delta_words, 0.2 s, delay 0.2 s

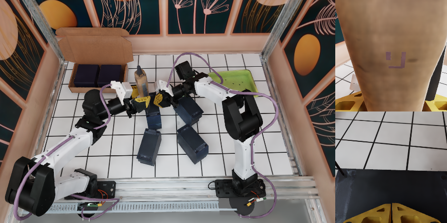R -50 810 505, -86 48 -18, -19 2 98, 0. L -84 668 453, 89 1 46, 46 -4 -89, 36. Camera 939, 0 87 49, 100 0 0

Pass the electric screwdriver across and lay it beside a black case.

R right 18 up 73 near 21 tipaway 1 cw 8 tipleft 7 L right 2 up 39 away 4 cw 8 close 36
